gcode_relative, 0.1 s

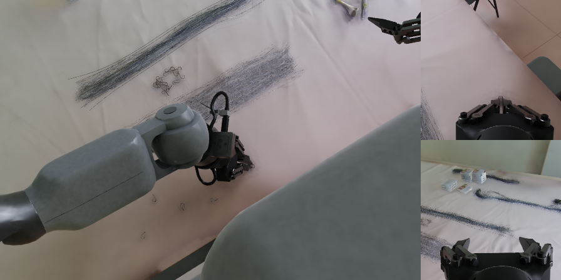R 299 -454 226, 76 29 -58, 37 -93 1, 89. L 190 -123 9, -29 -40 -87, -80 60 -1, 7. Camera 116 17 1091, 15 -9 -98, -52 -85 0

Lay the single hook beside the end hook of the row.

T2 G91 G1 X2.4 Y5.1 Z6.0 A0.0 B0.0 C0.0 S5.2
